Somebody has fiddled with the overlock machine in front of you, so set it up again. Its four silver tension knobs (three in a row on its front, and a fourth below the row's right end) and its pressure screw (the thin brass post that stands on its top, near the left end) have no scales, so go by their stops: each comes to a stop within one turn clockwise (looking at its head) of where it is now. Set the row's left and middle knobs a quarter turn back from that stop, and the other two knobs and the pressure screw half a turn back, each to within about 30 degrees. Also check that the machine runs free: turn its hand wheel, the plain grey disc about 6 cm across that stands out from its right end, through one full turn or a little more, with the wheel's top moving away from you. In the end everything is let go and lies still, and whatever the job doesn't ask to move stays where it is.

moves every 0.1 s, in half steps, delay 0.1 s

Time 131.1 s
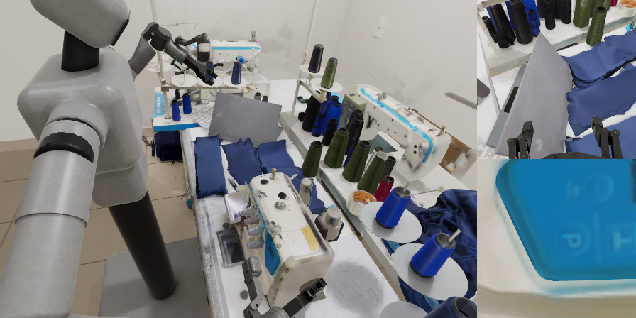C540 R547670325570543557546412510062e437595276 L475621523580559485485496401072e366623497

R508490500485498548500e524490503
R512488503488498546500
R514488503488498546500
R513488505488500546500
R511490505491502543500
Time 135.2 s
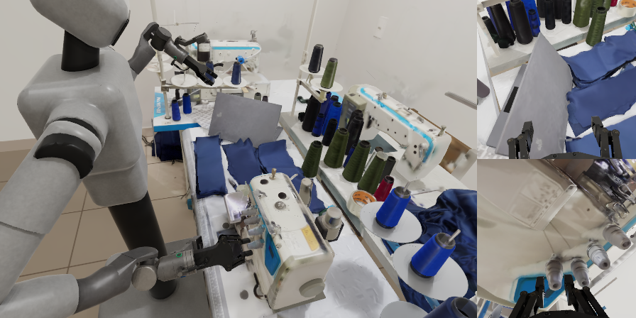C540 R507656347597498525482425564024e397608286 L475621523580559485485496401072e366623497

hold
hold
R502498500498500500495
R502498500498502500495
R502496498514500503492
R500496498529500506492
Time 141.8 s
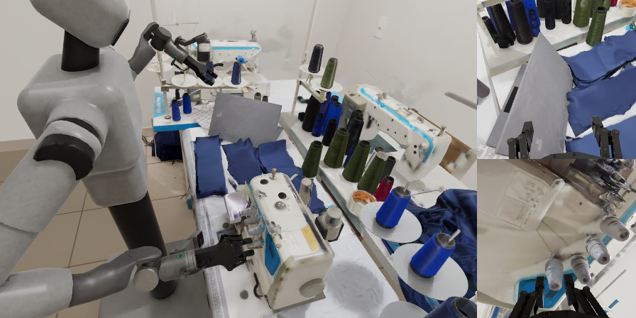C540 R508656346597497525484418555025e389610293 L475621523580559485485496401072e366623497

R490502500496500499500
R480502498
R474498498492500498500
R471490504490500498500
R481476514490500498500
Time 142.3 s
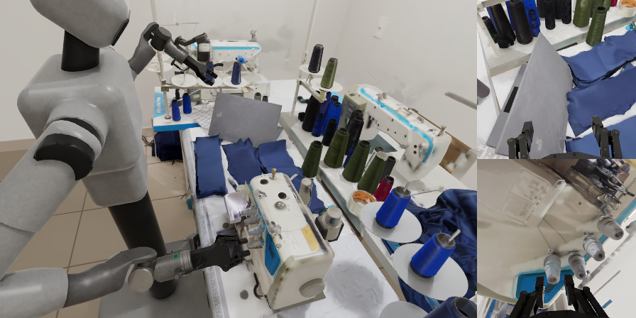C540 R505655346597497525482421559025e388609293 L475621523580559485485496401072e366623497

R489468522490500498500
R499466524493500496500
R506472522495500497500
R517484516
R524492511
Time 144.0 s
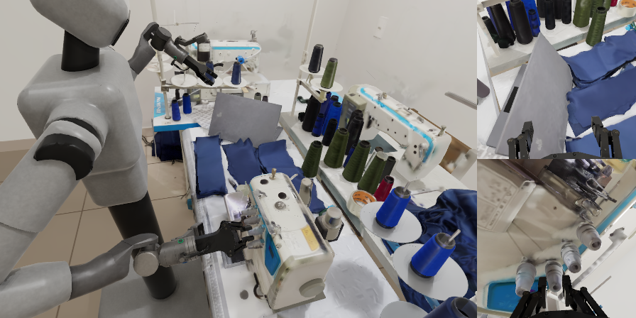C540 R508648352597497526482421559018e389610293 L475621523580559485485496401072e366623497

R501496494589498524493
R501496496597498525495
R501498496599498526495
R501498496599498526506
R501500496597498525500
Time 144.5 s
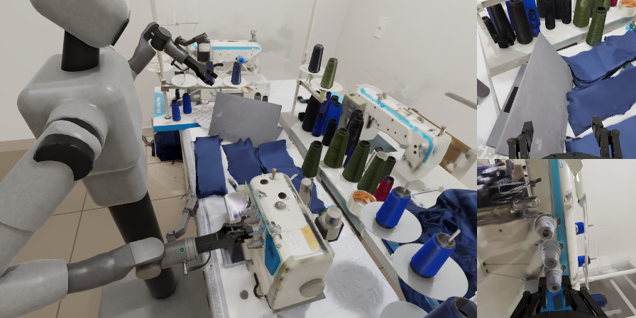C540 R508648352596497526502402481018e386610295 L475621523580559485485496401072e366623497

R499500496597498525500
R499502496599498526500
R500502498598498528500
R500504500596498527500
R500502502597496525500
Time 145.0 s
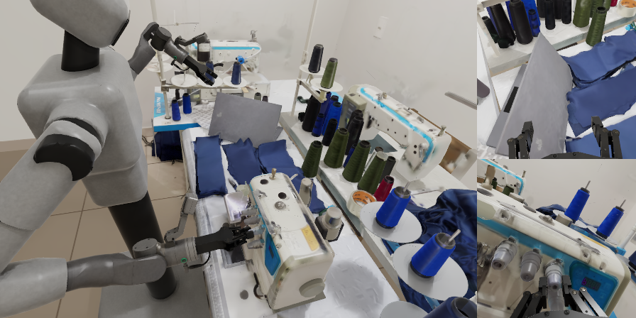C540 R508648352597497525522458412018e384611298 L475621523580559485485496401072e366623497

R500502502599496526500
R499500504597496525500e510500492
R499498504597496525500e510500492
R500498502597496525500
R502496500597496525500
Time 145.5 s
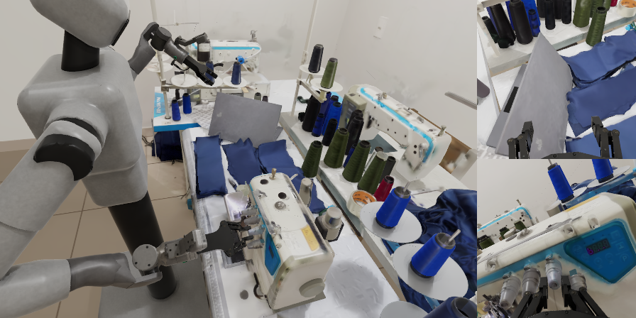C540 R508649352597497526524548416016e386612296 L475621523580559485485496401072e366623497

R502496498572498518500
R502498498546500512500e492504510
R502498498521500505500e489504512
R503498497
R503498497
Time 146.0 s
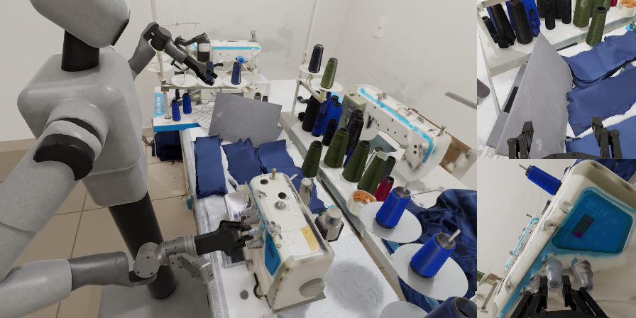C540 R508649353596497526517583447017e387611295 L475621523580559485485496401072e366623497

R503498497
R503498497
R503498497
R503498497
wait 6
R503498497484502497490
R503498497469502491490
R503496495434504482490
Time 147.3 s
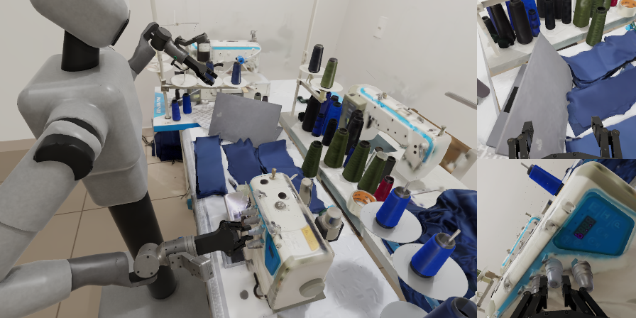C540 R508649353596497527519578441017e387611295 L475621523580559485485496401072e366623497

R503496495404504473490
R503496495394506471490
R503494495388506469490e463508537
R503494497384506469490e457510546
R501494496382506468490
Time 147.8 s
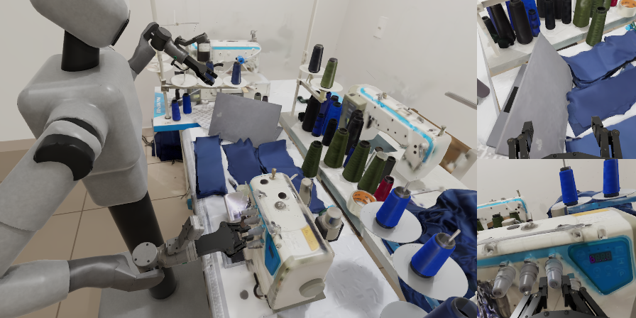C540 R508649352596497526526504404017e385612297 L475621523580559485485496401072e366623497

R500494500380506468490
R500494502383504466490e483504521
R501494504388504469490e488502516
R501494504394504471490
R499496506396504471490
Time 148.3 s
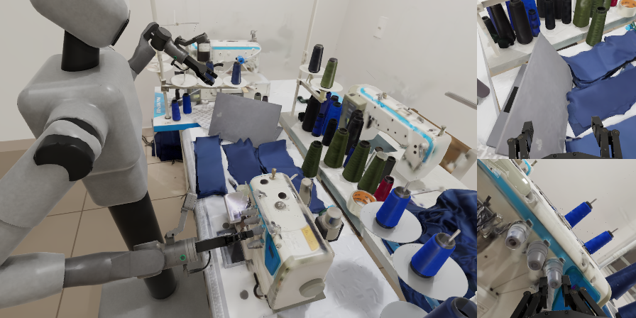C540 R508649351597497525510413452017e380612303 L475621523580559485485496401072e366623497

R498496508395502473490
R498498508395502473490
R498500508395502473490
R498502508427500480490
R501502506457500489490
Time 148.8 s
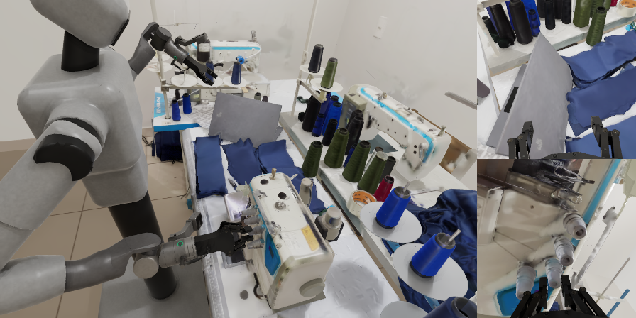C540 R508648351597496524486411543017e383611299 L475621523580559485485496401072e366623497

R501504506480498496514
R501504506496498501508
R499502504500498502505
hold
R497500503
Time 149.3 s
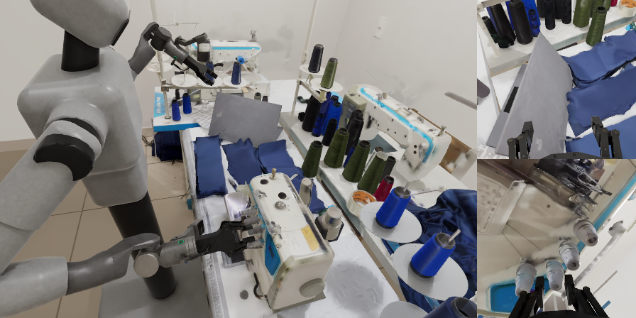C540 R509648352597496525483418555025e384611297 L475621523580559485485496401072e366623497

R498502502
hold
R488502499498500500500
R478502497496502499500
R471502502492504498500
R470502508490504498500
R475504521490504498500
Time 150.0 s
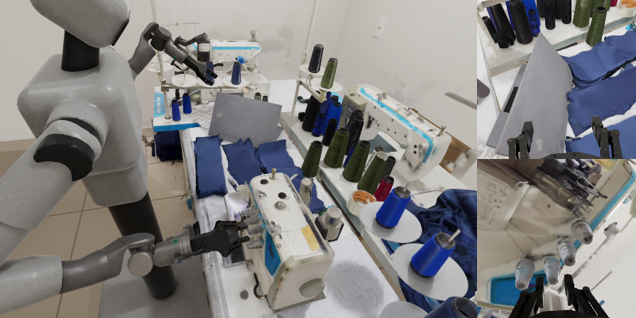C540 R504648352597496524482421559024e382609298 L475621523580559485485496401072e366623497

R481502533490504498500
R492500535494504499500
R501496531497504497500
R514494519
R525496509
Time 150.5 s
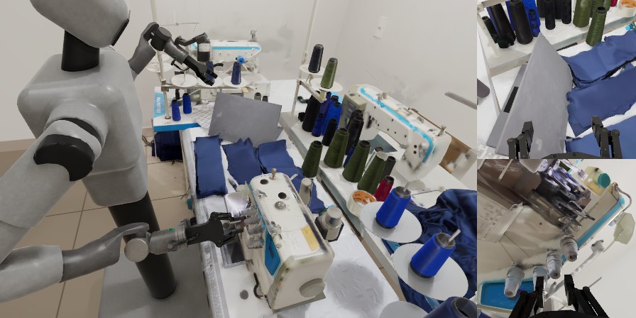C540 R502648359597496522482426565024e380612302 L475621523580559485485496401072e366623497

R525500506
R522502503
R512502501
R504500499
hold
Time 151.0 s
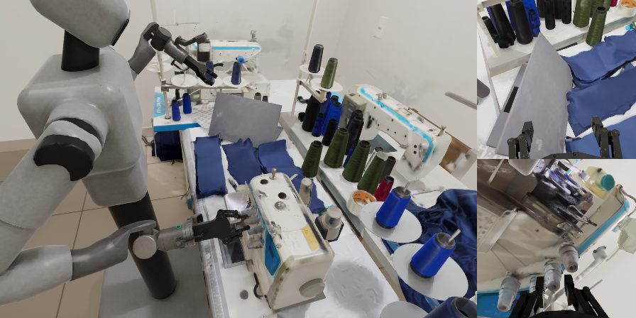C540 R506648360597496522482426565024e382615304 L475621523580559485485496401072e366623497

hold
R502502498500502500495
R505502497500502502495
R503502497516500503492
R502498498529498506492
R503498497561498513492
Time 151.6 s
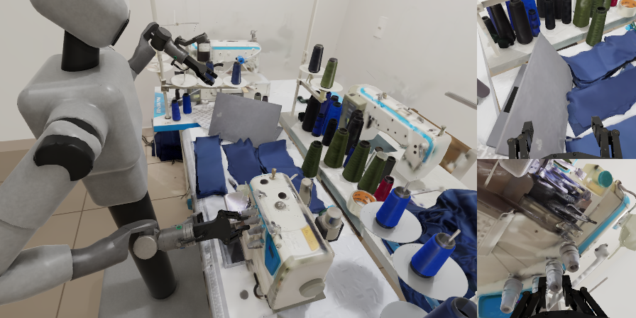C540 R506648360598496521484421559018e382615304 L475621523580559485485496401072e366623497

R503500497588496519493
R503500497596496521495
R503500497598496521495
R501500496597498523506
R501500496597498523500
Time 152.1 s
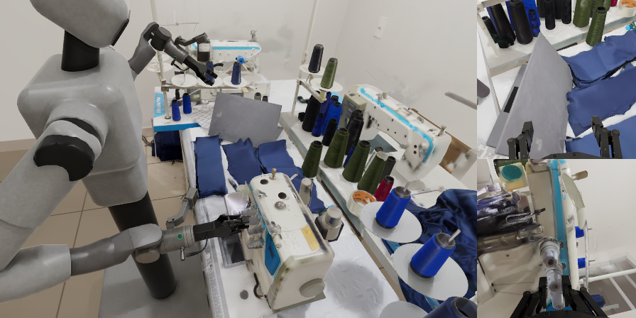C540 R506648360597496522501402481018e380615305 L475621523580559485485496401072e366623497

R500502498598498521500
R500502498598498521500
R500502500598496521500
R500502500596496521500
R502502500598496521500
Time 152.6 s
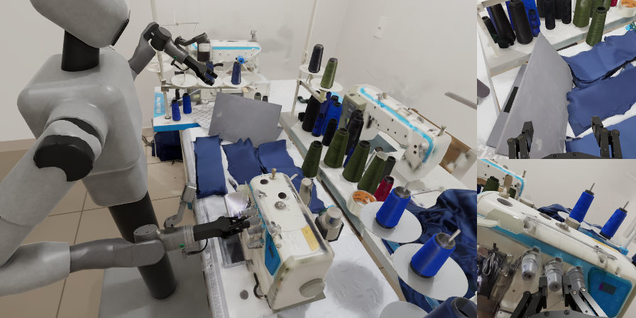C540 R506648360598497522518458411018e379616308 L475621523580559485485496401072e366623497

R502502502598498521500
R500500502596496521500
R500500502598496521500
R500500502598496521500e511502488
R502500502598496521500e507502495
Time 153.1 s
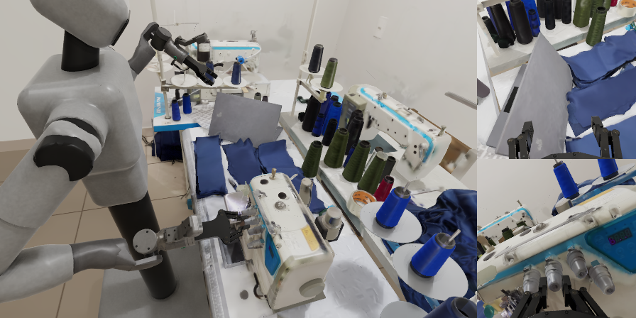C540 R506648360598497522520549415018e381616306 L475621523580559485485496401072e366623497

R502500500568498515500
R502500498541498509500
R502500498520498504500
hold
hold
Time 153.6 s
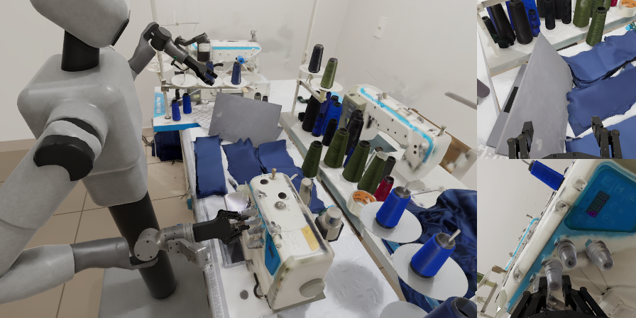C540 R506648360597497522515583447018e382616305 L475621523580559485485496401072e366623497

hold
R503500497482502496490
R503500497467502493490
R503500495430504485490
R503500495399504476490
R503498495385504473490
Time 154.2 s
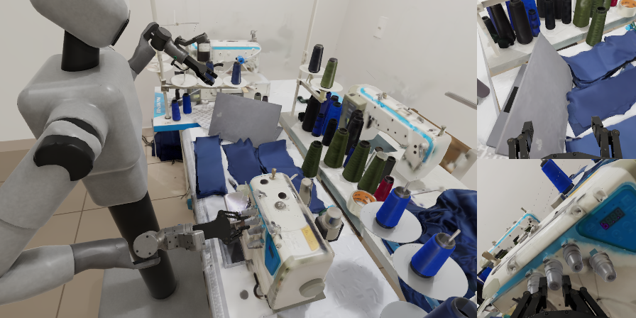C540 R506648360597497522520557420018e382616305 L475621523580559485485496401072e366623497

R503498495379506474490e465504546
R503498497375508473490e464504552
R503500497371508470490e472504543
R502500498403506477490
R502500500434504486490
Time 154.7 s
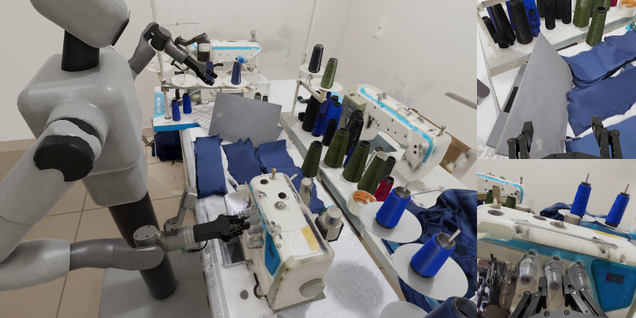C540 R506649360597496522519461410018e377617312 L475621523580559485485496401072e366623497

R502500500473502494514
R502502502496500499507
R500500502
hold
hold
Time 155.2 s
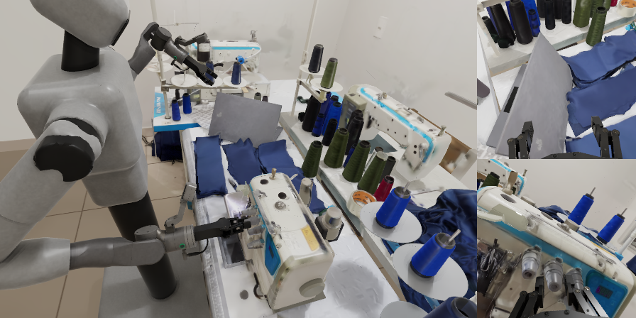C540 R506648360598496521515443419025e376617313 L475621523580559485485496401072e366623497

hold
R490502500486500499500
R480504498473500494500
R474500498442502485500
R471502504414504481500
R476500515406504480500
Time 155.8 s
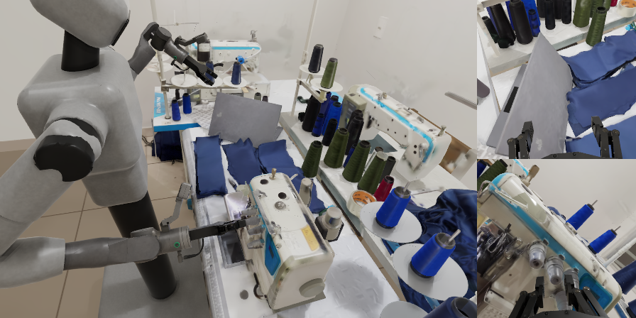C540 R503649360597496522509419442025e375615312 L475621523580559485485496401072e366623497

R482498525407502478500
R492496529407502478500
R496498530409502478500
R505494524409502476500
R511496517409502478500
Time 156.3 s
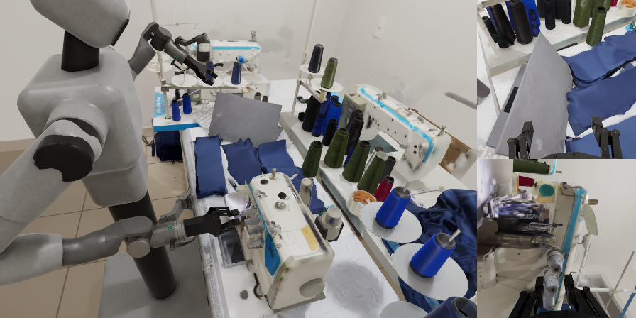C540 R500649366597496523490404527025e374614312 L475621523580559485485496401072e366623497

R518498510434502484500
R523496507461502490500
R521498507483500494500
R518500504
R510500502
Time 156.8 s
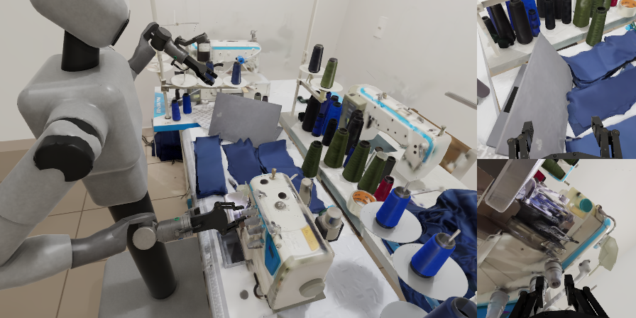C540 R504648368597496524481426564025e378617312 L475621523580559485485496401072e366623497

R504500501
hold
hold
R502498500500500500495
R502496500500500500495
R502496500514500503492
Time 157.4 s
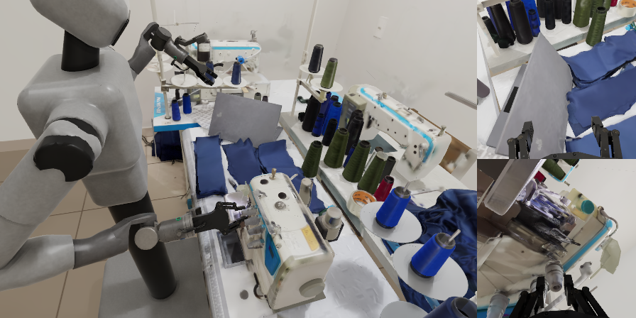C540 R504649368597496524481426564022e378618312 L475621523580559485485496401072e366623497

R502496498527500506492
R502496498560498515492
R503498497589496522493
R501498496597496523495
R503498497595496523495
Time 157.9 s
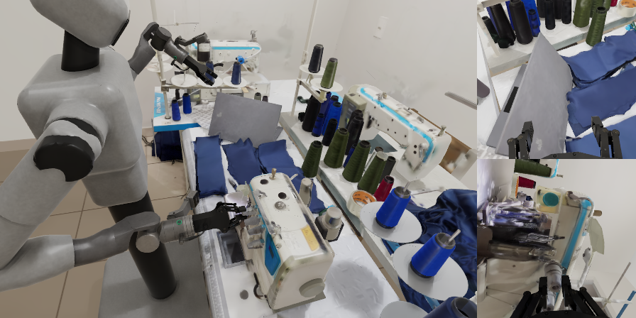C540 R505648368597496524492402517018e378618311 L475621523580559485485496401072e366623497

R503498497597496525506e497500505
R500500500500500500500
R500500500500500500500
R500500498515500505500
R500500500510500502500
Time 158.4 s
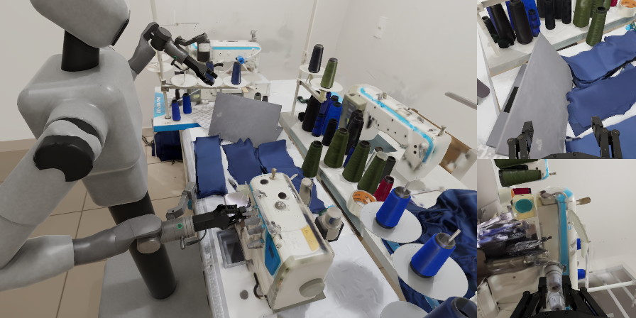C540 R505648368597496525498400493018e378618311 L475621523580559485485496401072e366623497

R500502500500500500514
R500502500500500500506
hold
hold
hold
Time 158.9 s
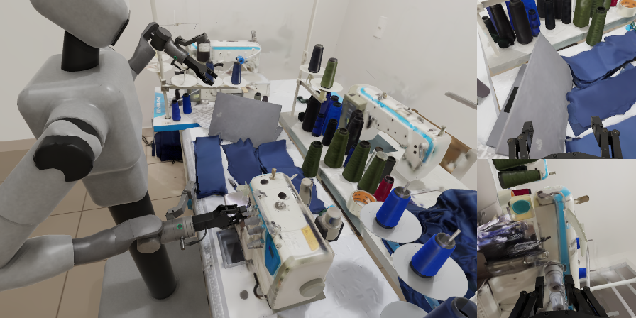C540 R505648368597496524498400491025e378618312 L475621523580559485485496401072e366623497

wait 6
R494500499
R486502497
R479502495
R473502494
R477500495
R482498496
